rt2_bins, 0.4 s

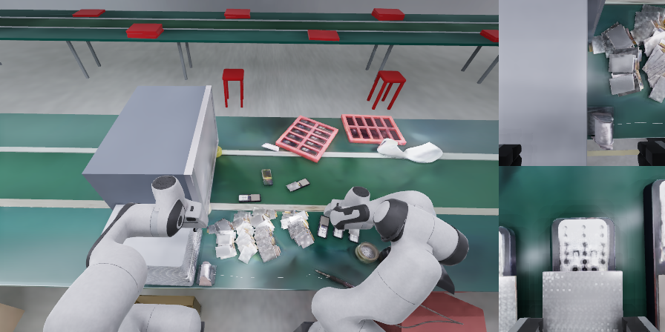R 506 -464 34, 1 0 -100, 36 93 1, 49. L 322 273 302, -3 -1 -100, -1 -100 1, 78. Camera -96 17 1131, 67 0 -74, 1 -100 1

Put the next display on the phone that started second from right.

0 127 128 128 128 128 128 107 128 128 128 128 128 128 0
